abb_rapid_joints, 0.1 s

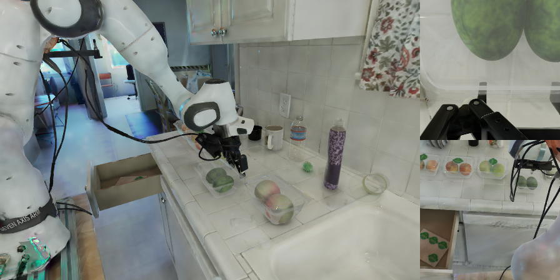R joints -10 25 2 -122 2 160 -4, 625 -90 43, 22 -1 -97, 11 99 1, 67. Camera 166 -698 489, 46 80 -38, 85 -52 -6
MoveAbsJ [-10.4,24.8,2.0,-121.8,2.1,159.5,-3.7], vmax, fine, tool0;
g_MoveTo 67.4;

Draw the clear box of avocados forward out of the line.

MoveAbsJ [-9.6,19.2,0.8,-128.6,1.0,155.9,-2.4], vmax, fine, tool0;
g_MoveTo 67.9;
